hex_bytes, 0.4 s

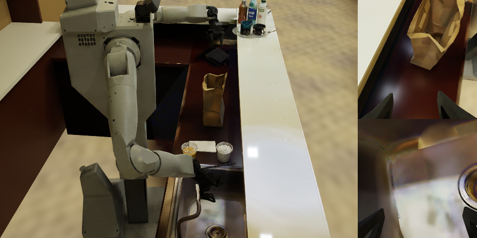R 175 1344 1329, 57 82 3, -26 22 -94, 89. L 236 948 2195, 13 71 -69, -98 0 -18, 50. Base. Head -6 57. Camera 1495, 0 56 83, 100 0 0

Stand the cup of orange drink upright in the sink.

67C76062C97090A63A000800800800800800800730800800800800800
